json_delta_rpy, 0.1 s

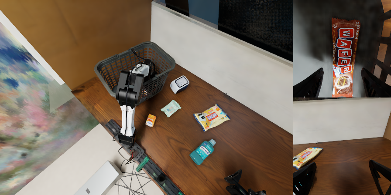R 242 -268 181, 99 -7 -8, -7 -100 -2, 97. L 355 427 63, 17 -2 -99, -16 -99 -1, 66. Camera -44 64 819, 38 36 -85, 69 -72 0

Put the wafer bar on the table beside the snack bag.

{"left": {"position": {"x": 0.2, "y": 0.4, "z": -2.3}}}
